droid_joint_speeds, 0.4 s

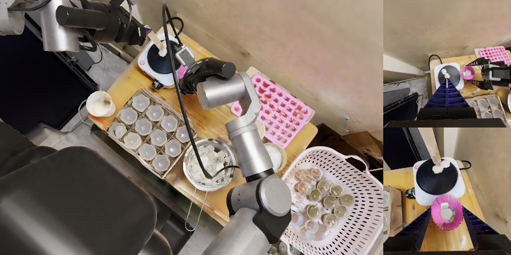R joints -72 -21 56 -69 -71 55 -115, 468 125 73, 19 60 -77, 97 -22 8, 74. L joints -50 93 -40 -127 67 54 36, 451 253 223, 64 -17 -75, -15 -98 10, 2. Camera 194 -99 935, 15 12 -98, 61 -79 0

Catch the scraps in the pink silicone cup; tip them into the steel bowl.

[-0.01, 0.00, 0.02, 0.00, -0.01, -0.01, 0.00, 0.35, -0.05, -0.04, -0.01, -0.08, -0.19, 0.24, -0.27, 1.00]
